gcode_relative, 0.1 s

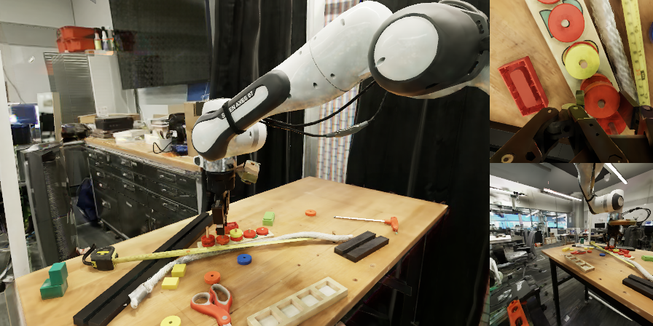R 711 11 55, 0 0 -100, -67 74 0, 35. Camera 122 471 407, 71 -67 -22, -69 -72 -3

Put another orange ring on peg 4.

G91 G1 X0.0 Y0.0 Z-1.3 A0.0 B0.0 C0.0 S0.1
